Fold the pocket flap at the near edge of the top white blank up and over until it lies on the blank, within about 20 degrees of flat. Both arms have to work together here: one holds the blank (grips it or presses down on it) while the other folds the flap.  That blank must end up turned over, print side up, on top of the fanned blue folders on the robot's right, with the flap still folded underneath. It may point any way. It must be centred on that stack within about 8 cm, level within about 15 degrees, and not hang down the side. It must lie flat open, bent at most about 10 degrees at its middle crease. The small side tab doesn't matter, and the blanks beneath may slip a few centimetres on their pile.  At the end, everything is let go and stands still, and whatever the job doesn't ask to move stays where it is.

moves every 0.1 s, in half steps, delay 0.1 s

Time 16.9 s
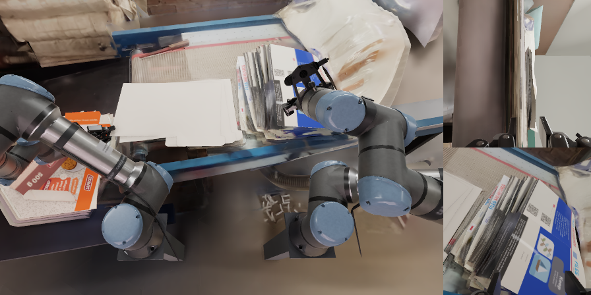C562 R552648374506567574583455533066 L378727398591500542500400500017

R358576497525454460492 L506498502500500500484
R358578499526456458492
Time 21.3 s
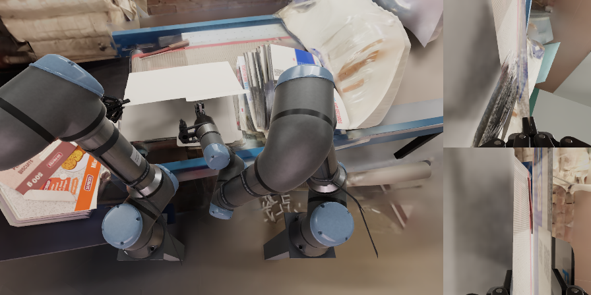C562 R470692404474535590494406534043 L403691408581515557493406534003

R479480582500500500491
R479494582500500500491
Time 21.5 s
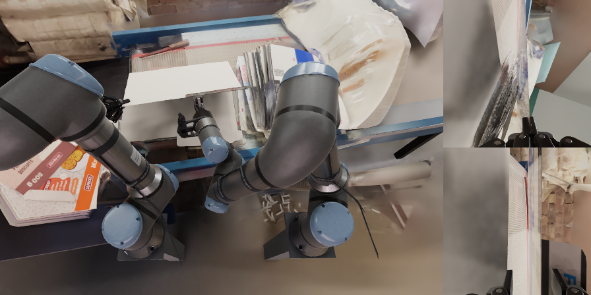C562 R469689408474534590495406534039 L403691408581515557493406534003

R479510573500500500493
R482516568500500500493
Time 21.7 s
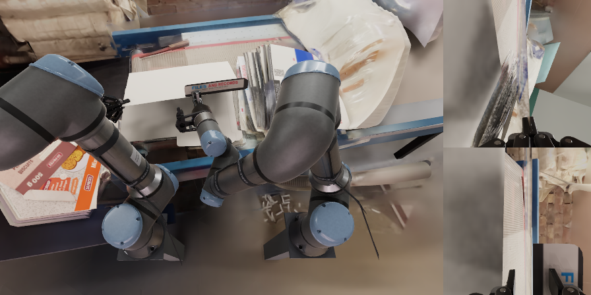C562 R468689413474534590494406534035 L403691408581515557493406534003

R487516548500500500465
R493514531500500500466
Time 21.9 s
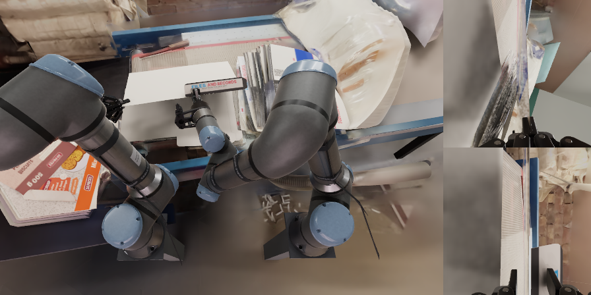C562 R467690417474534590494406534032 L403691408581515557493406534003

R496510518500500500468
R498508510500500500468
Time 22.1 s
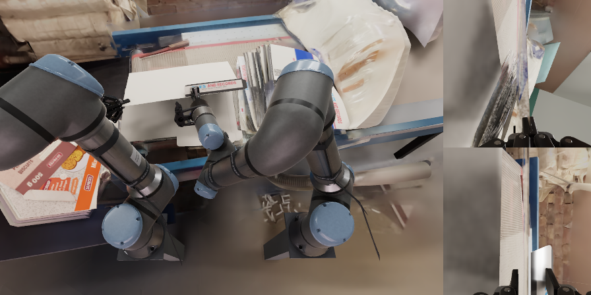C562 R466690419474534590494406534017 L403691408581515557493406534003

R498506506500500500483
R499504504500500500495
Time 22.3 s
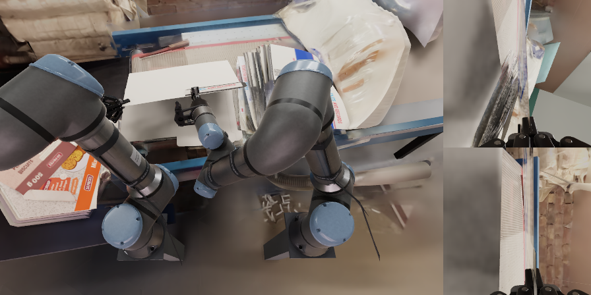C562 R466691419474534590494406534005 L403691408581515557493406534003

R499504502500500500495
R500502500500500500495
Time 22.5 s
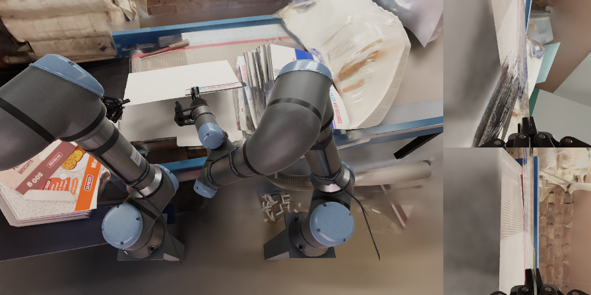C562 R466691419474534590494406534005 L403691408581515557493406534003

hold
hold
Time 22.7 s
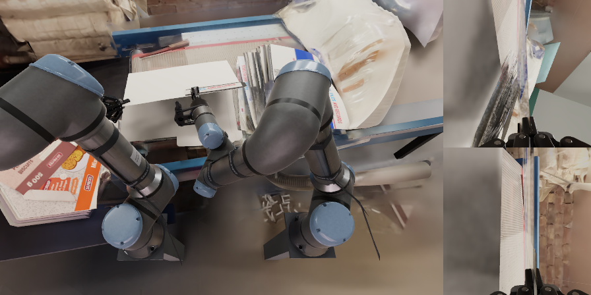C562 R466691419474534590494406534005 L403691408581515557493406534003

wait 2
L500500500500500500533
L500500500500500500533
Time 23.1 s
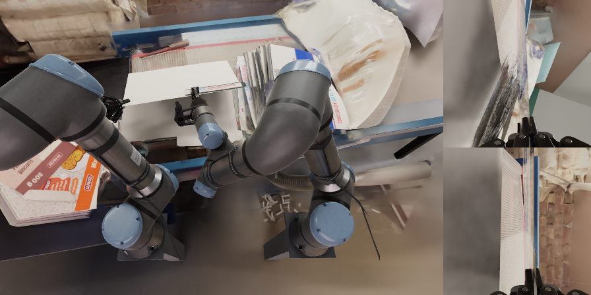C562 R466691419474534590494406534005 L403691408581515557493406534003

L500500500500500500533
L500500500500500500533
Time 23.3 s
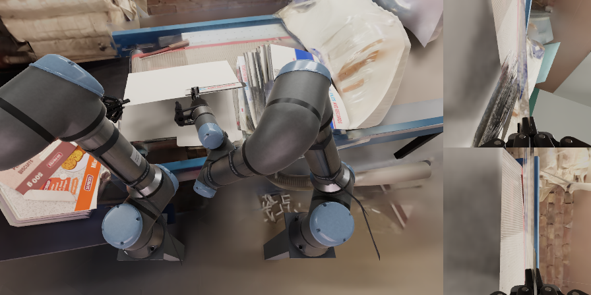C562 R466691419474534590494406534005 L403691408581515557493406534012

L500500500500500500523
L500500500500500500508
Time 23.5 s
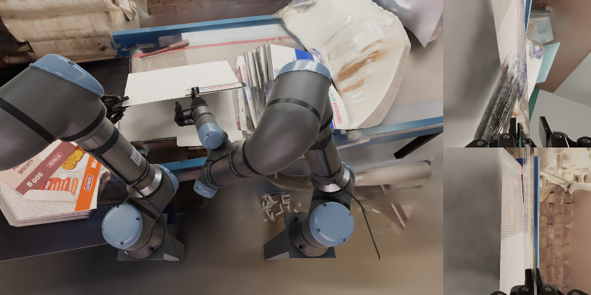C562 R466691419474534590494406534005 L403691408581515557493406534036

hold
hold
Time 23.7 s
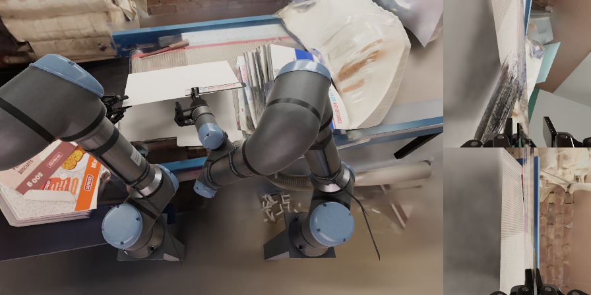C562 R466691419474534590494406534005 L403691408581515557493406534035

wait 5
L470492478
L439486456
L405476433
L381466418
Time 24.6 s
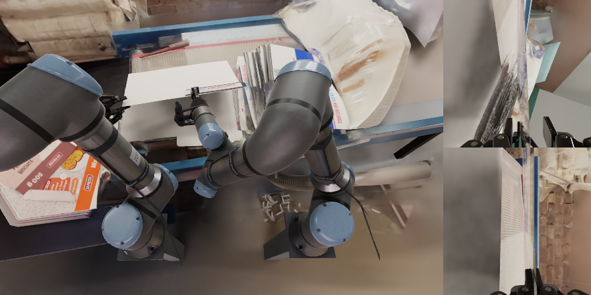C562 R466691419474534590494406534005 L399690405581515557493406534035

R509468493493496491495 L369460409
R519438483487494483495 L366454406
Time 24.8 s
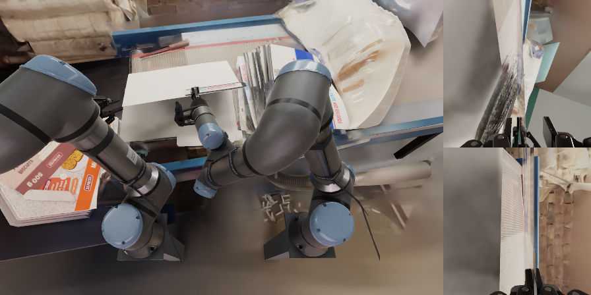C562 R466691419474534590494406534005 L392688400581515557493406534035

R534392470477490470495 L373452411
R551356461470486459495 L382450416
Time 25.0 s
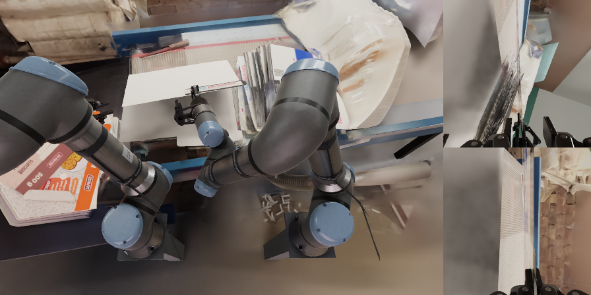C562 R467687418474538589490408537005 L384685395581515557493406534035

R565330451463484450495 L412462438
R575312447459482444495 L441474457
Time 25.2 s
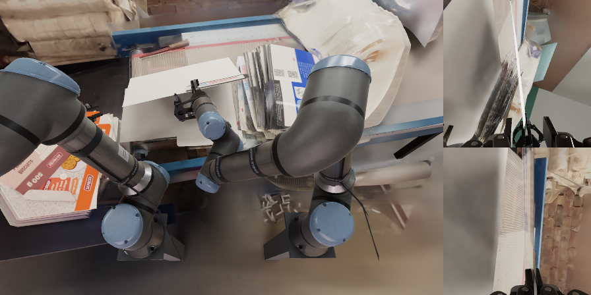C562 R470678416476546585480412542005 L377682390581515557493406534035

R584306446456480441495 L466486477
R590304446454478439495 L481492487
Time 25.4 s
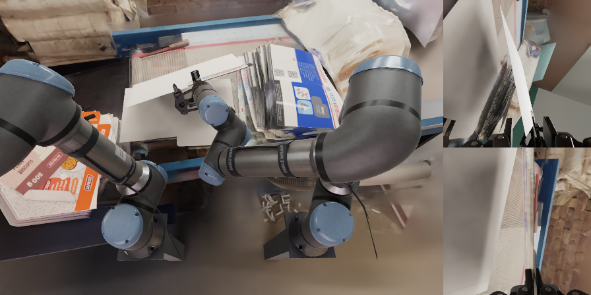C562 R473667413478556580469418548005 L374680387581515557493406534035

R596306448453478436495 L489498494
R599308451451476435495 L494500498
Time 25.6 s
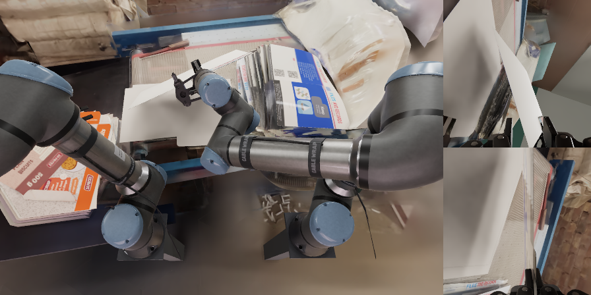C562 R478656410482565574457427554005 L374680387581515557493406534035

R601318456451476435495
R604328459451476435495
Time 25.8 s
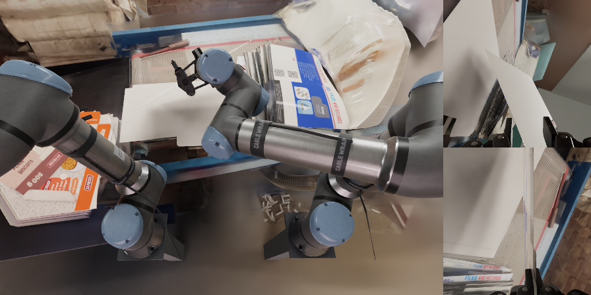C562 R483645408488574566446439558005 L373680387581515557493406534035

R605346468451476435495
R603360474451476435495
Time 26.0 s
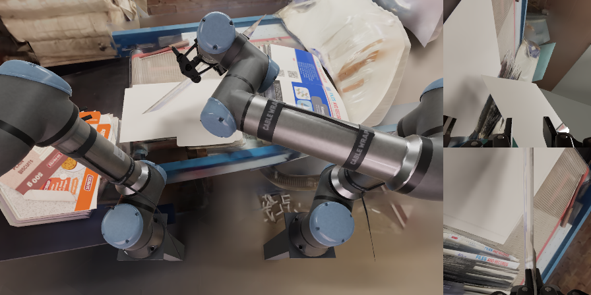C562 R489635406496581558435453560005 L373680387581515557493406534035

R604380485453474436495
R601396492452474438495
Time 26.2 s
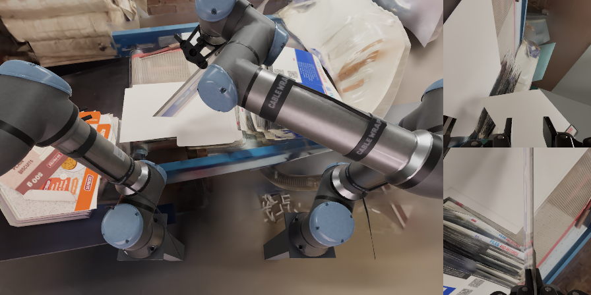C562 R495626405505586550427469561005 L373680387581515557493406534035

R603418504452474438495
R602436512452474438495
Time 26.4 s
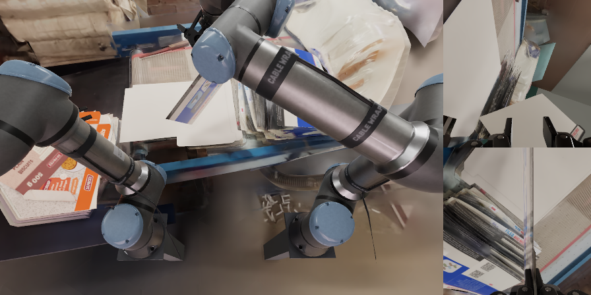C562 R501620404514590542421484559005 L373680387581515557493406534035

R604460523450474439495
R607480533450474439495
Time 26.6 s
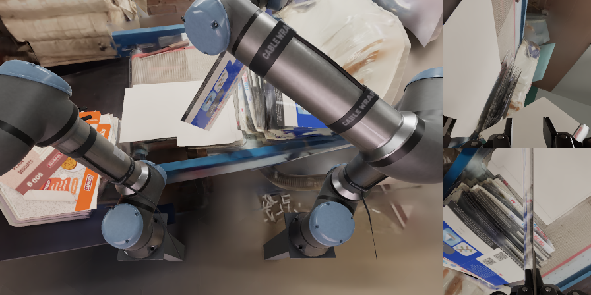C562 R507617405523591534416501555005 L373680387581515557493406533035

R610510549450472439495
R612534560450472439495
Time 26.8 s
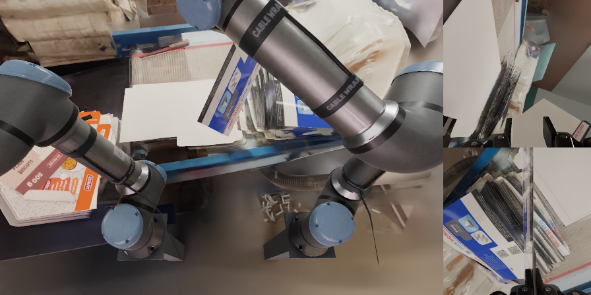C562 R513616407533591526415517549005 L373680387581515557493406533035

R615566576452472440495
R616592589451472442495
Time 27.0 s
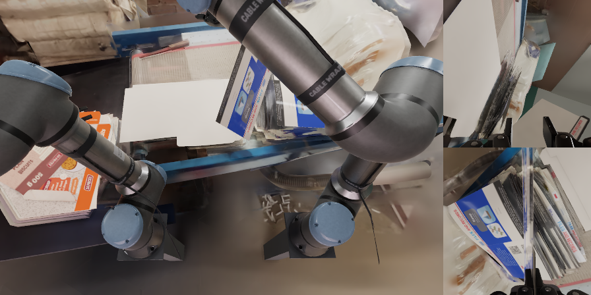C562 R520618411543588520415532542005 L373680387581515557493406534035

R617618598452472440495
R615638604452472440495
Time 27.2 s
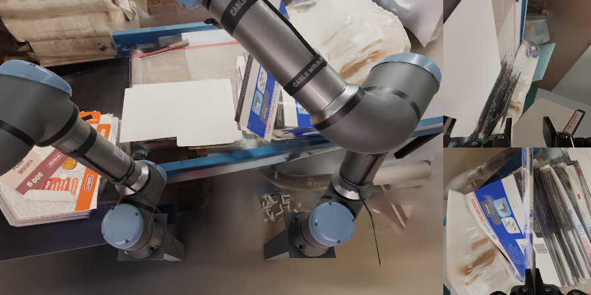C562 R527624417553584514418546533005 L373680387581515557493406534035

R613656605452474438495
R608670606456476435495
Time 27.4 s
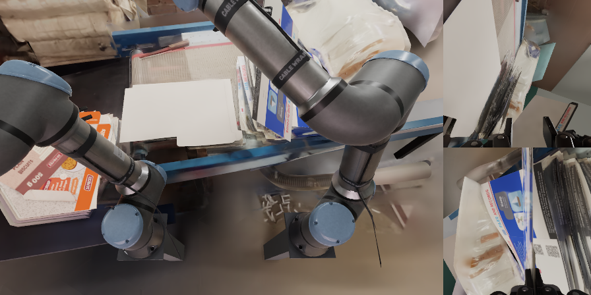C562 R534632423562578510423559523005 L373680387581515557493406534035

R599684602458478434495
R589692599463480433495
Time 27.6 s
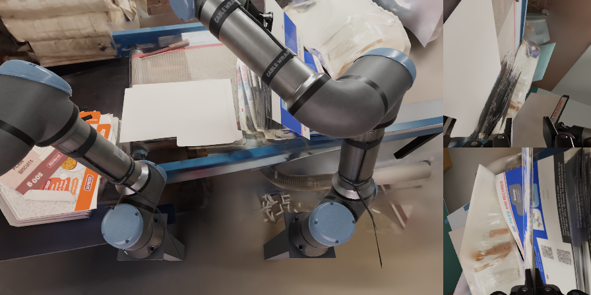C562 R540642429572569506431571514005 L373680387581515557493406534035

R575702591467484433495
R565710585472486432495
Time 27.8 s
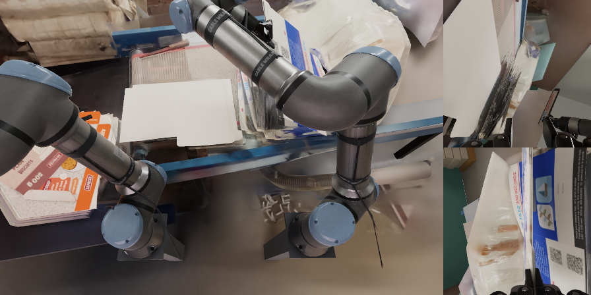C562 R545653435581559505441581506005 L373680387581515557493406534035

R552710574479488435495
R540708566485490437495
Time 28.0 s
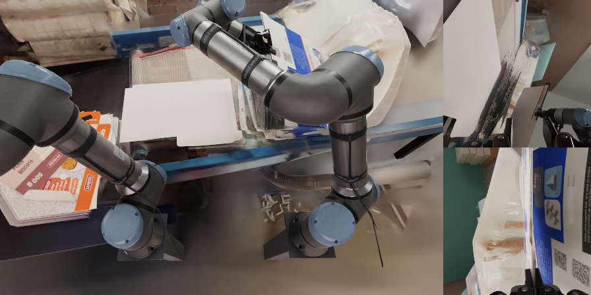C562 R549666440588547504453588500005 L373680387581515557493406534035

R527692555491494443495
R518676545493494449495
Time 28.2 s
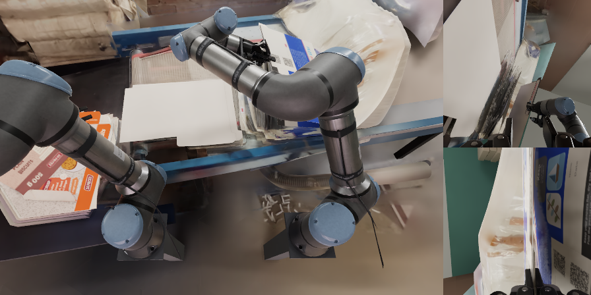C562 R551678444593536505465593496005 L373680387581515557493406534035

R509652533496496458495
R503630527500498464495
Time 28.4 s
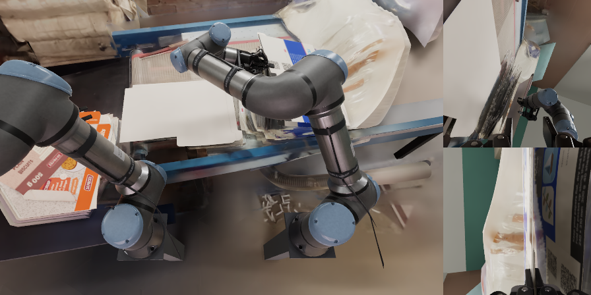C562 R552688447596526505474597495005 L373680387581515557493406534035

R502592518501498475495
R500560511502500484495
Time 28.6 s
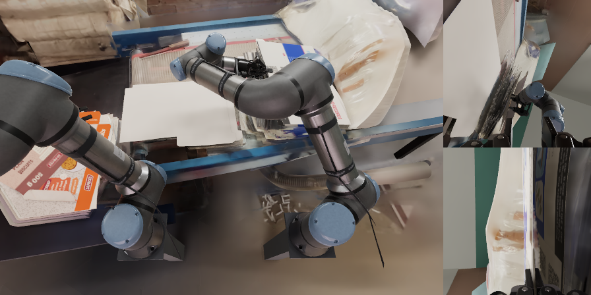C562 R552695448598519506481598495005 L373680387581515557493406534035

R500536506501500492495
R499520502
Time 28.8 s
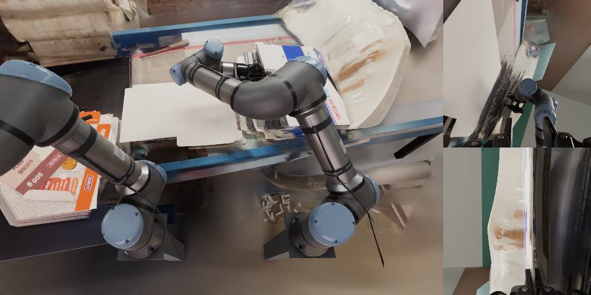C562 R552698449599516506484599496005 L373680387581515557493406534035

R499510502
R500506500
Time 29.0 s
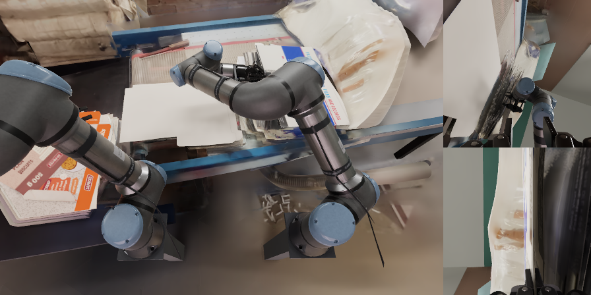C562 R552699449599516506485599496005 L373680387581515557493406534035

R500504500
hold
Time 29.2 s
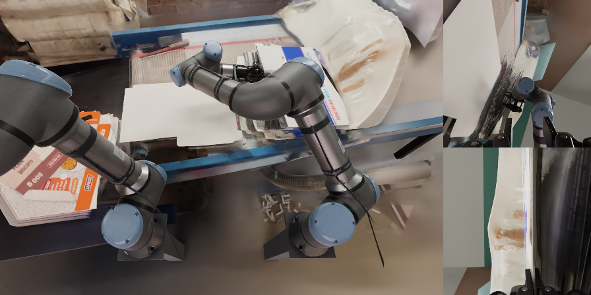C562 R552699449599516506485599496005 L373680387581515557493406534035

hold
hold
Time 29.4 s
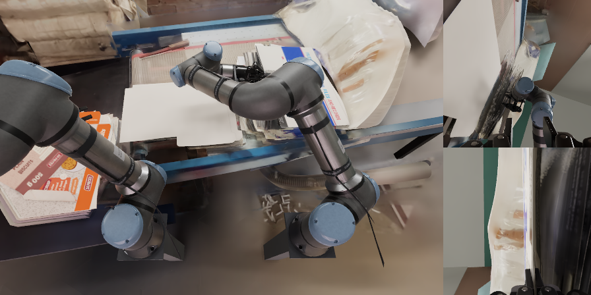C562 R552700449599515506485599496005 L373680387581515557493406534035

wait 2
R500500500500500500515
R500500500500500500515
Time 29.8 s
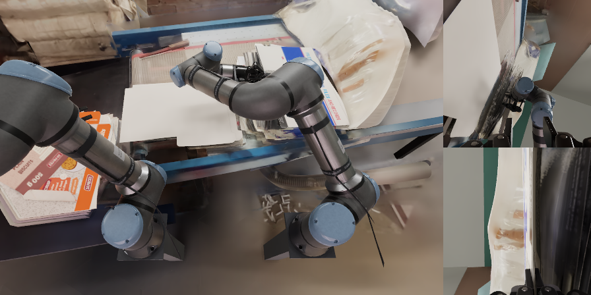C562 R552700449599515506485599496005 L373680387581515557493406534035

R500500500500500500515
R500500500500500500515
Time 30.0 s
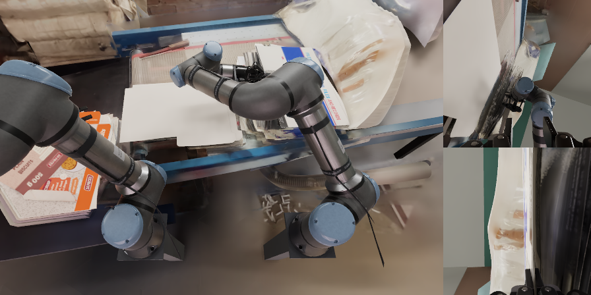C562 R552700449599515506485599496014 L373680387581515557493406534035

R500500500500500500505
hold
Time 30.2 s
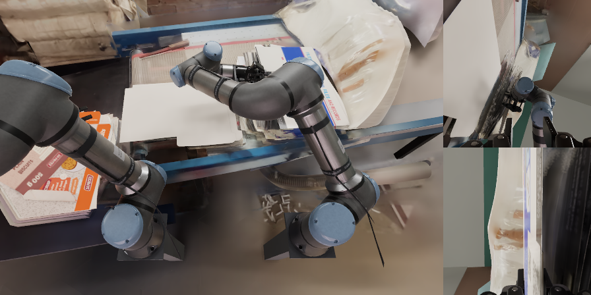C562 R552700449599515506485599495020 L373680387581515557493406534035

hold
hold
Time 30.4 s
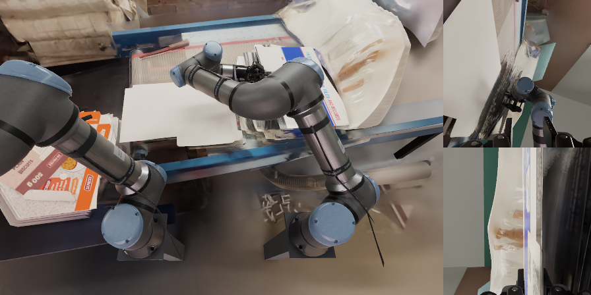C562 R552700449599515506485599496020 L373680387581515557493406534035

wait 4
R484496498
R467494498
R444488496
R425484496
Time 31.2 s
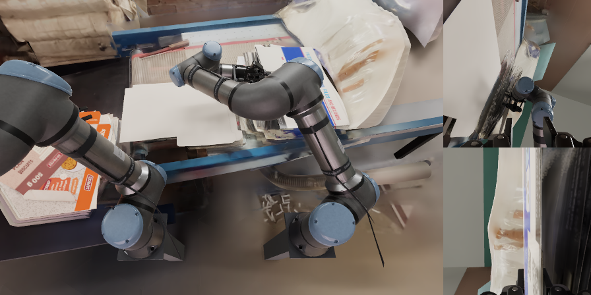C562 R550699449599516506485599496020 L373680387581515557493406534035

R413478494
R405472493
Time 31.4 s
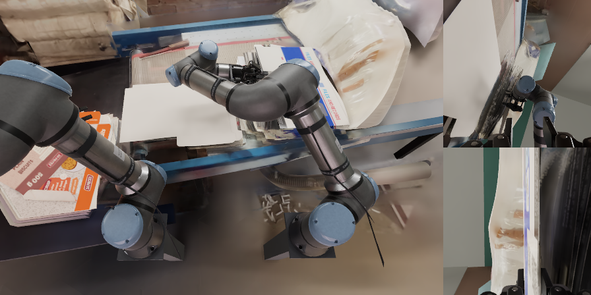C562 R545698449599516506485599496020 L373680387581515557493406534035

R407466493
R409462492
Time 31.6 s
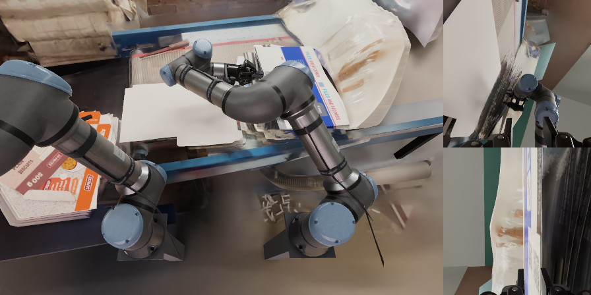C562 R540696448599516506485599496020 L373680387581515557493406534035

R434470495
R455480496
